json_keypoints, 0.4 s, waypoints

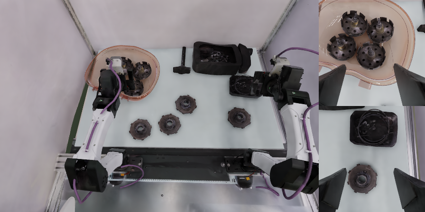R 309 -356 229, 77 -7 -64, -9 -100 0, 85. L 359 289 252, 92 -1 -38, -1 -100 0, 85. Camera -156 64 950, 46 6 -88, 2 -100 -6
{"right": {"points": [217.1, -348.3, 305.3, 313.8, -303.9, 228.8, 304.4, -408.6, 228.4]}, "left": {"points": [247.5, 290.5, 297.8, 358.0, 236.7, 252.3, 359.1, 341.7, 252.0]}}

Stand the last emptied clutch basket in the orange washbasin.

{"right": {"points": [217.1, -348.2, 305.3, 313.8, -303.3, 228.8, 304.3, -408.9, 228.3]}, "left": {"points": [242.9, 293.4, 304.3, 355.8, 240.4, 263.9, 355.9, 346.4, 263.9]}}
